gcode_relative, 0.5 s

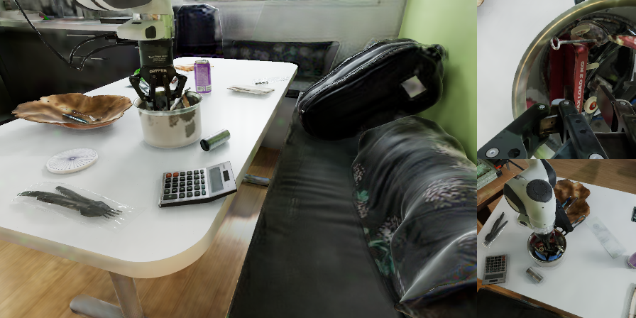R 656 65 79, -4 2 -100, 89 -45 -5, 31. Camera 272 -516 323, 66 56 -50, 64 -76 0

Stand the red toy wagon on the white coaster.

G91 G1 X-5.8 Y0.6 Z-12.2 A0.0 B0.9 C0.1 S30.0
